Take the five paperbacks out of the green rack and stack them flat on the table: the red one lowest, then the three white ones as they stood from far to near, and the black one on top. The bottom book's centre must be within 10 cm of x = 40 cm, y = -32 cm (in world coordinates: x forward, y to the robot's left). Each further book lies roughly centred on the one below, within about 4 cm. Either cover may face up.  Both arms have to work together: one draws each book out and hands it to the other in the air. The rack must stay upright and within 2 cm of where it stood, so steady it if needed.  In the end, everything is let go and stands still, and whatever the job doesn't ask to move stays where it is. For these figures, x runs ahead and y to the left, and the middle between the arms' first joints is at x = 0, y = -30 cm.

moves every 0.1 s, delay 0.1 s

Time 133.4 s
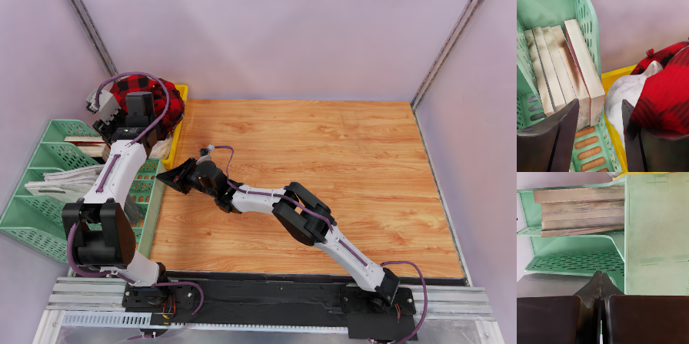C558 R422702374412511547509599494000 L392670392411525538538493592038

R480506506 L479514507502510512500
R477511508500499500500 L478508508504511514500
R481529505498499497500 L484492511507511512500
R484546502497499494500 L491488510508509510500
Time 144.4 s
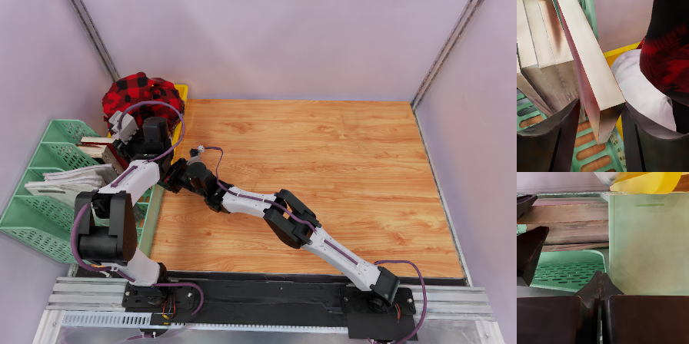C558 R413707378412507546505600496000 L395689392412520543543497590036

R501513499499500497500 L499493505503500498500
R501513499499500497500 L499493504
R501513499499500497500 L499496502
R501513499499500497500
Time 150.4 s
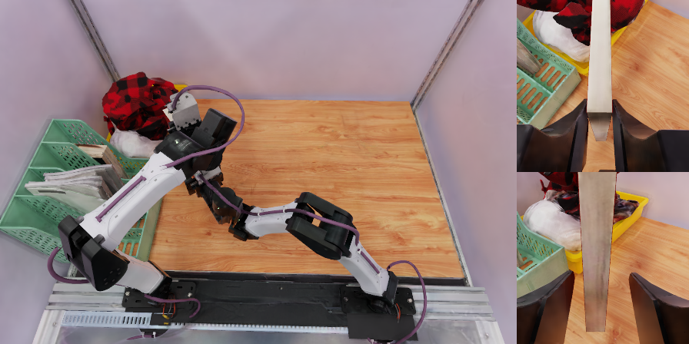C558 R451691376446487583584500554055 L451661379449536578584503554019

R500508500
R500508500
R500508500
R500508500
R500508500
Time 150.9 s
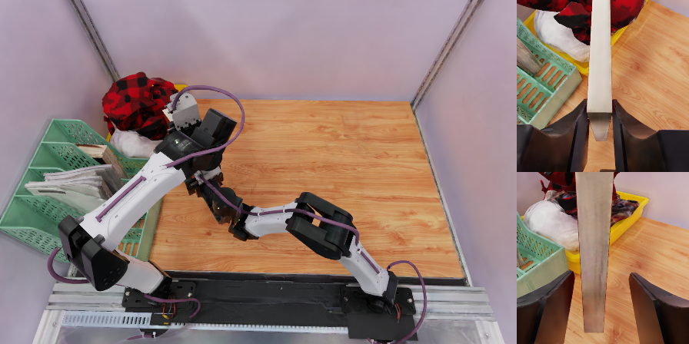C558 R451691376446487583584501554055 L451661379449536578584504554019

R500508500
R500508499
R500507500
R498507498500500498460
R496507497500500498460
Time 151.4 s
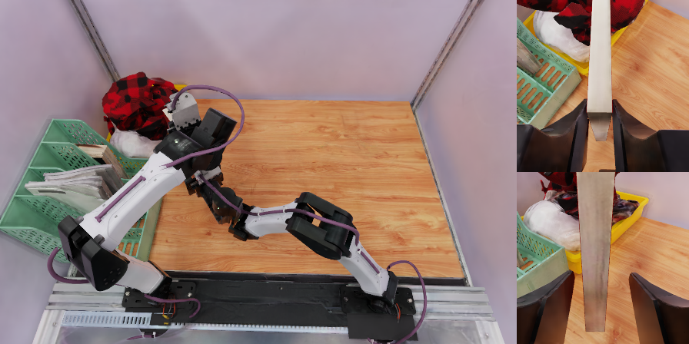C558 R451691376446487583584501554050 L451661379449536578584503554019

R496507497500500498460
R497507498500501498481
R498507499500501498481
R498507500500501498481
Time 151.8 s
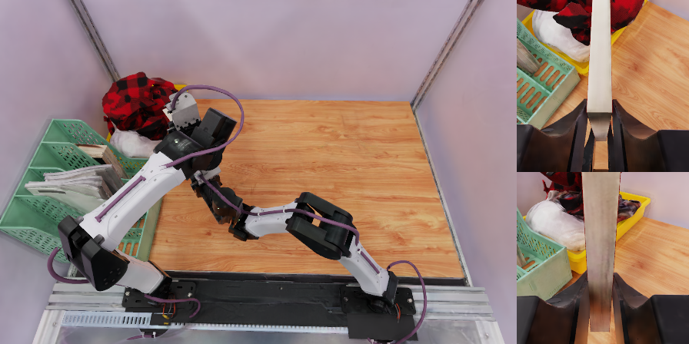C558 R451691376446487583584501555019 L451661379449536578584502554019

R498507500
R498507500
R498506500
R499506501
R499506500500501497490
R500507500499501497490
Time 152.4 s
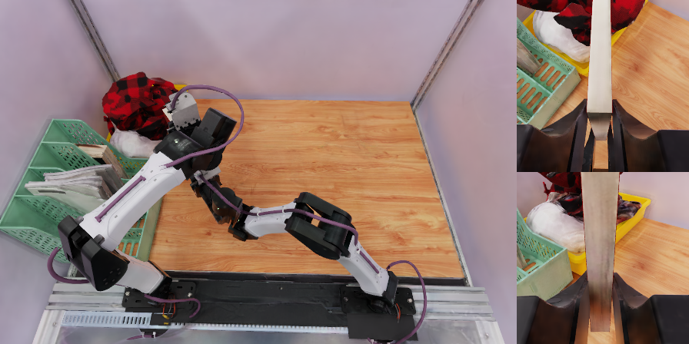C558 R450691376446486583584502555019 L451660379449536578584502554019

R501506500499501496490
R501506500499501496490
R501506500499501496490
R501506500499501496490
R501506500500501497490
R501506500500500497490
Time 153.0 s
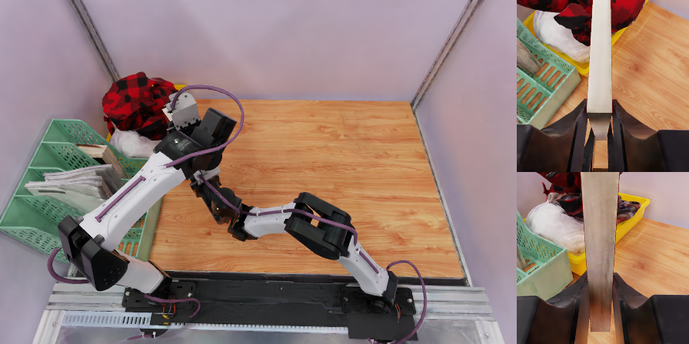C558 R450691376446486583584502554019 L451660379449536578584502554019

R501506500500500497490
R501506500500500497490 L500500499500500500522
R501505500500500497490 L500500499500500500522
R500505500 L500500499500500500521
R498486498501498506490 L500502499
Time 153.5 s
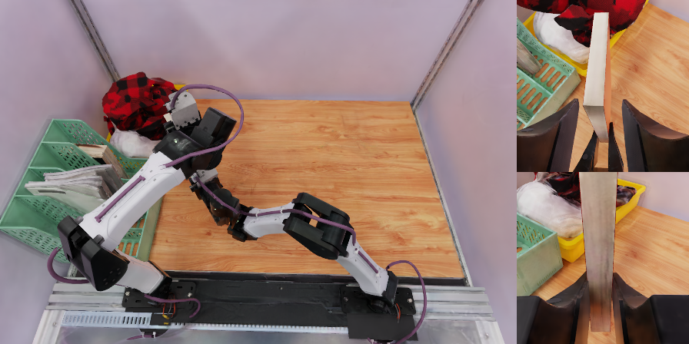C558 R451700377447496585585492552019 L451660379448535578584502554039

R495456498504498517490 L500504499
R493440499507498523490 L501504499
R493439499507498523490 L501504499
R494440499507498523490 L509496487502500502500
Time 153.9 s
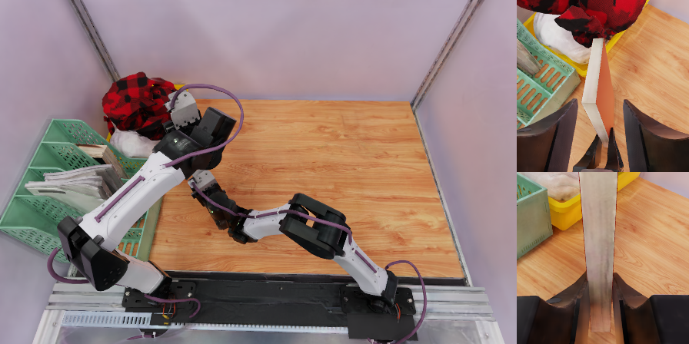C558 R452709376447504585584486553019 L451660379448535578584502555041

R495443500507499521490 L517489475504500504500
R496449500507499518490 L512480465509498504500
R497462500506500514490 L499474463512494503500
R512472503497499513490 L470486477510487499500
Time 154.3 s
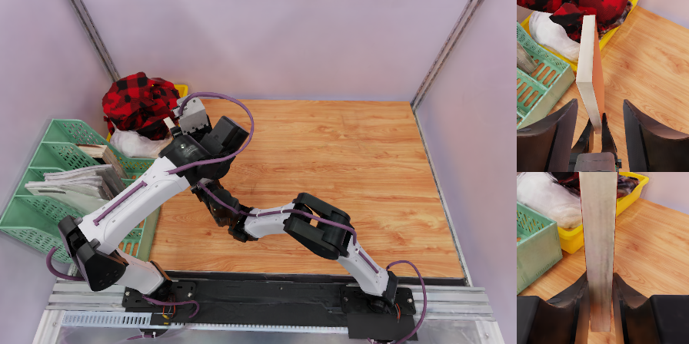C558 R451698376446495584584494553019 L458655373451530582586500551041

R528479507489499512490 L451495489507484495500
R541482511481498511490 L440505502503483490500
R550486517476498510490 L435514510500482488500
R551498525473498507490 L445522518497486487500
